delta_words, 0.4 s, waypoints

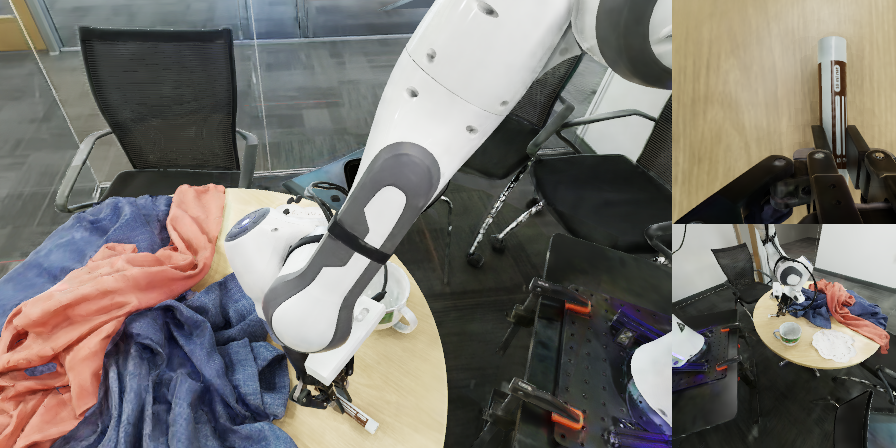R 16 689 288, 36 89 -28, -60 -1 -80, 15. Camera 723, 1 71 71, 100 -1 0

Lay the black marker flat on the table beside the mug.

R left 9 down 17 away 4 tipright 1 close 15
